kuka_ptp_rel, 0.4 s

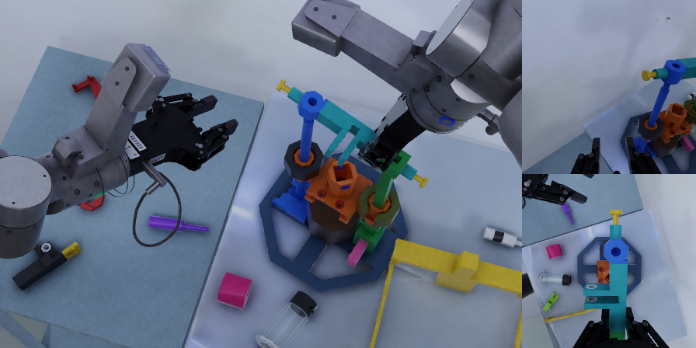R joints 126 15 -126 -71 77 49 54, 500 -34 256, 8 26 -96, 95 -30 0, 18. L joints -24 56 26 -122 -68 43 10, 505 144 211, 74 -52 -43, -57 -82 1, 31. Camera 104 -29 1031, 39 12 -91, 29 -96 0

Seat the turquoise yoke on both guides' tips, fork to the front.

R: PTP_REL {A1 -0.68, A2 0.00, A3 -0.11, A4 -0.28, A5 0.26, A6 -0.15, A7 -0.93}
R: GRIP(0.0)
L: GRIP(31.5)
